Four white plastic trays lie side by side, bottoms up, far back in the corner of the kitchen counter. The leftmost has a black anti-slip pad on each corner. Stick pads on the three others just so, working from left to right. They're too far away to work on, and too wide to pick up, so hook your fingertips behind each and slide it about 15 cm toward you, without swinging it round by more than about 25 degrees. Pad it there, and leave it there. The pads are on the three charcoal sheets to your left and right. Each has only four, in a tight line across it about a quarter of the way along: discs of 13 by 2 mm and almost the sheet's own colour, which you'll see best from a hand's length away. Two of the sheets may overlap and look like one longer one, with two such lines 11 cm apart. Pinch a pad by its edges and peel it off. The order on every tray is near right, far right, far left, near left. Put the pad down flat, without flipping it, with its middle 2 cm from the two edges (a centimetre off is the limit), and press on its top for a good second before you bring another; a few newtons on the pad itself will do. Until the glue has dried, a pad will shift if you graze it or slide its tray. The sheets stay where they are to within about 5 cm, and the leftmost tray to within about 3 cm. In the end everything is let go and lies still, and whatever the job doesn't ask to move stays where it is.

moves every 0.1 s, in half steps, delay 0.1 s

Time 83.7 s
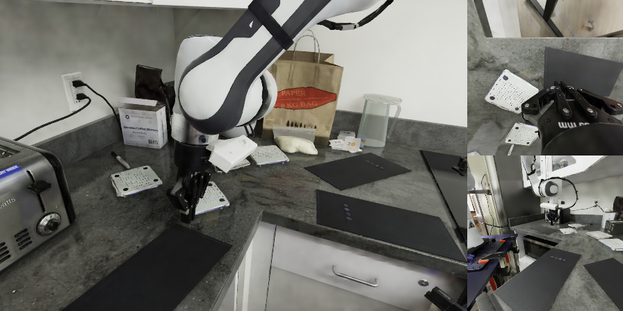C527 R479595366491599488460486409011e569461327

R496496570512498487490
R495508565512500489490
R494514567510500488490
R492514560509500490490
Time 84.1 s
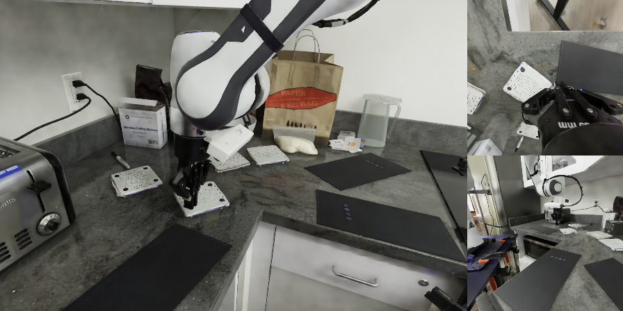C527 R479595376495600496460494408011e566463328

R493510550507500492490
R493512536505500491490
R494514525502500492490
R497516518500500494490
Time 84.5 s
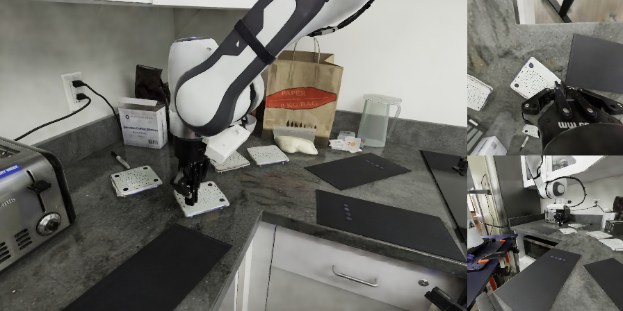C527 R478599383497600500460499408011e563467330

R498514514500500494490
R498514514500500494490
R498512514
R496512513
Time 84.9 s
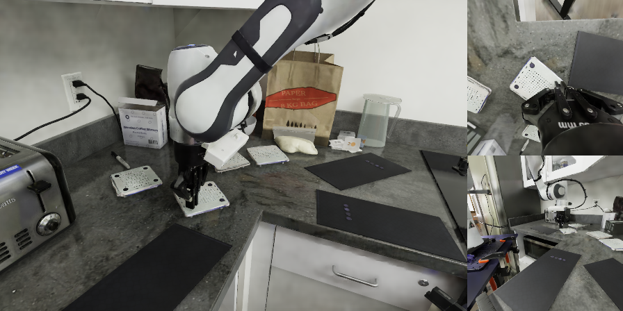C527 R479602383498600500460499408011e562469331

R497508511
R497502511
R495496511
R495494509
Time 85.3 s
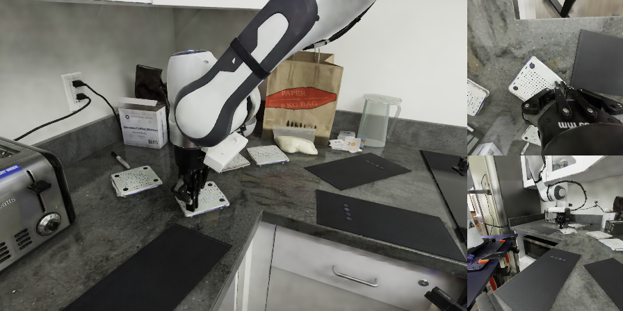C527 R479604384498600500460499408011e561470332

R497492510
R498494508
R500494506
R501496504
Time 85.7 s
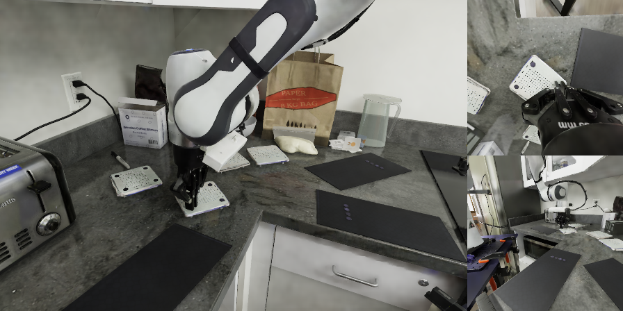C527 R478603385498600500460500408011e561470332

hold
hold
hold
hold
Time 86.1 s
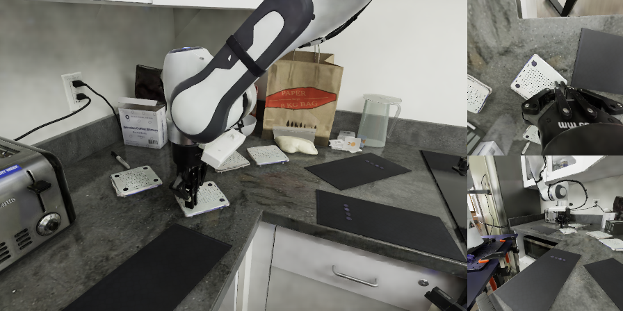C527 R478603385500600500460500408011e561471332

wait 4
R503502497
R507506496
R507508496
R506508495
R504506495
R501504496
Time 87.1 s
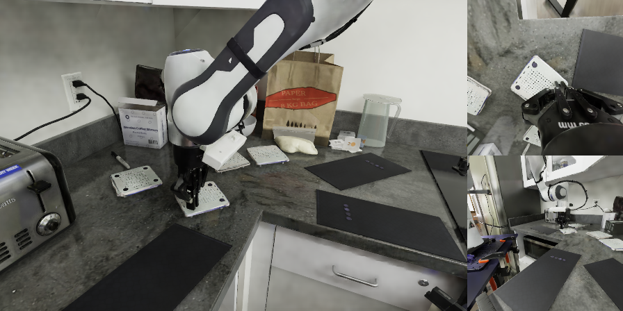C527 R479604385500600500460500408011e561471332

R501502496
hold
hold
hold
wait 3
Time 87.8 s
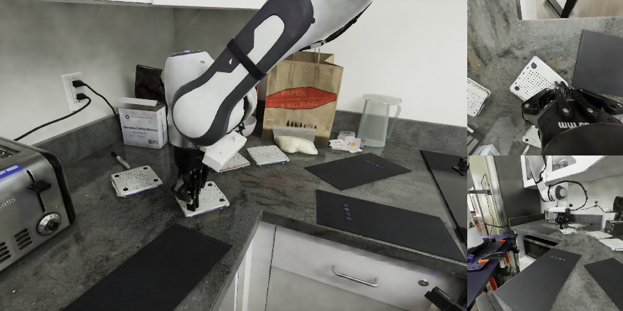C527 R479604385501600500460500408011e561471332

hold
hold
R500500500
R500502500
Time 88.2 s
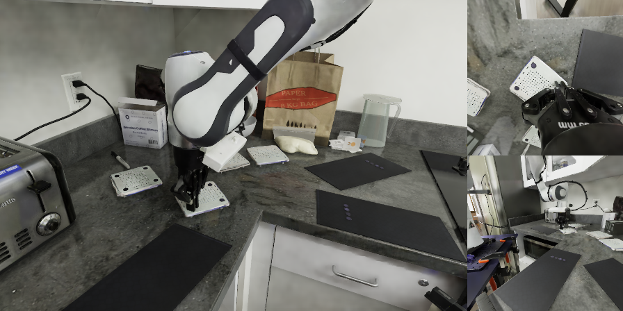C527 R479604385500600500460500408011e561471332

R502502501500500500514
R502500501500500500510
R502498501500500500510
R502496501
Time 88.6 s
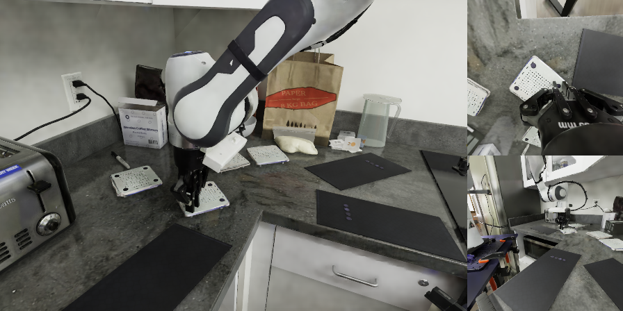C527 R479604385499600500460500408021e561471332

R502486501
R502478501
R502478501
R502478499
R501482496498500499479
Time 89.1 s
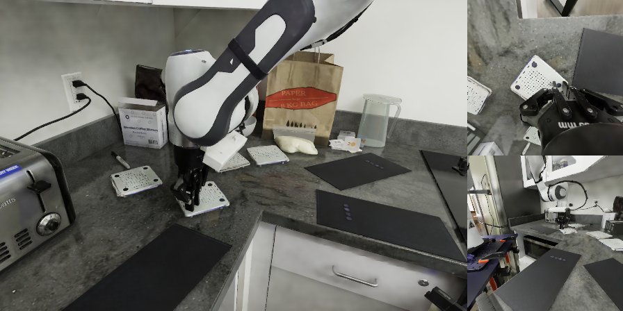C527 R479603386499600501460501408021e561471332

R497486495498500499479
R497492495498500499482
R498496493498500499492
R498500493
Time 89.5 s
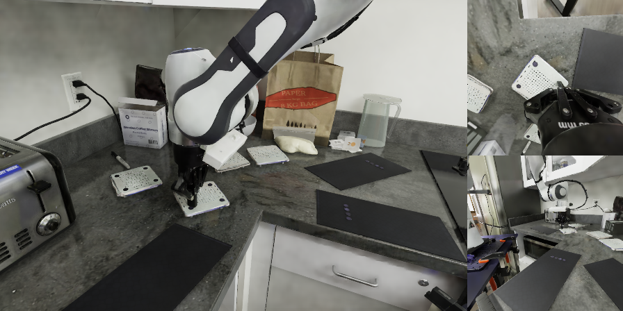C527 R479603386499600501460501408000e561470332

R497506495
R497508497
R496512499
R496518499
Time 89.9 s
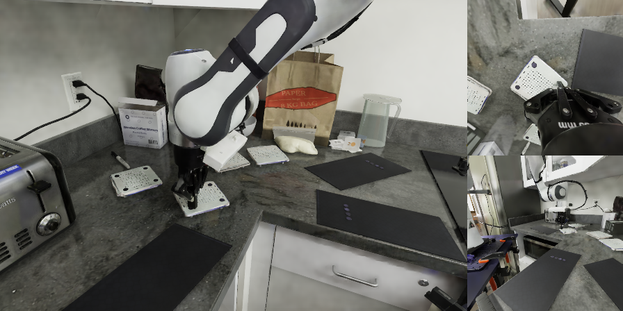C527 R479604385499600501460500408000e561470332

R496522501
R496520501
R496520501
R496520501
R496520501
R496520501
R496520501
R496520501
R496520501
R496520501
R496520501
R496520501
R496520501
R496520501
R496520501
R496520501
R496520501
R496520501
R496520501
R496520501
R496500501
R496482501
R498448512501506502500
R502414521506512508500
